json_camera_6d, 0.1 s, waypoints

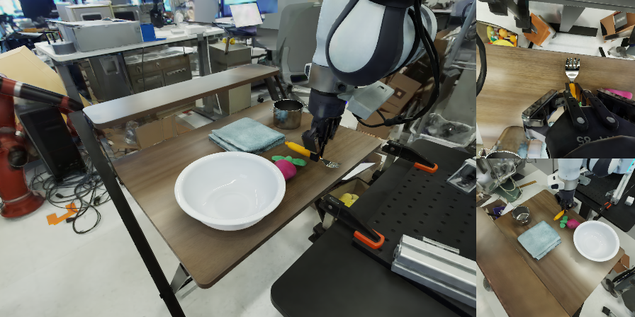R 191 -10 592, 2 81 59, -67 45 -59, 16. Camera 377, -3 -82 -58
{"arm": {"position": [0.191, -0.010, 0.592], "rotation": [0.746, 0.376, -0.549, -0.665, 0.452, -0.595], "gripper": 0.016}}

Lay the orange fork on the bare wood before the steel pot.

{"arm": {"position": [0.225, -0.064, 0.604], "rotation": [0.745, 0.364, -0.559, -0.666, 0.450, -0.595], "gripper": 0.000}}
